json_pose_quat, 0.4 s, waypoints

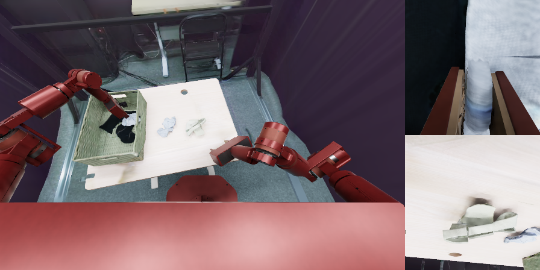R 301 -80 122, 44 27 -86, -53 85 0, 69. L 525 436 35, 2 -17 -98, -74 -66 10, 10. Base. Head 0 64. Camera 79 -2 702, 44 0 -90, 0 -100 0
{"right": {"position": [0.301, -0.080, 0.122], "rotation": [0.258, -0.264, 0.927, 0.072], "gripper": 0.069}, "left": {"position": [0.525, 0.436, 0.035], "rotation": [0.074, 0.910, -0.405, 0.046], "gripper": 0.010}, "base": [0.000, 0.000, 0.000], "head": [0.000, 1.120]}

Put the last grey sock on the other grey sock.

{"right": {"rotation": [0.259, -0.263, 0.927, 0.072]}, "left": {"position": [0.525, 0.436, 0.037], "rotation": [0.076, 0.910, -0.404, 0.049], "gripper": 0.000}, "base": [0.000, 0.000, -0.007]}
